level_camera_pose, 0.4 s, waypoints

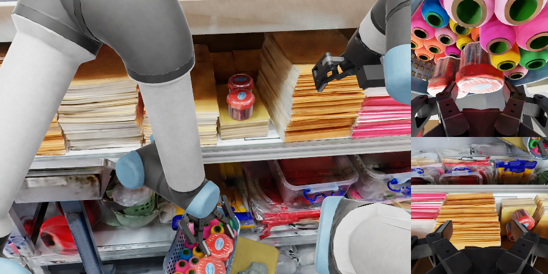R 270 371 594, -4 88 47, -100 0 -10, 85. L 31 743 483, 44 69 -57, 79 0 61, 64. Camera 625, 0 65 76, 100 0 0
R567593399496588547400500490085 L508686371544569443579500561064

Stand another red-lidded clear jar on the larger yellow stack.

L512653377563568463551499586024
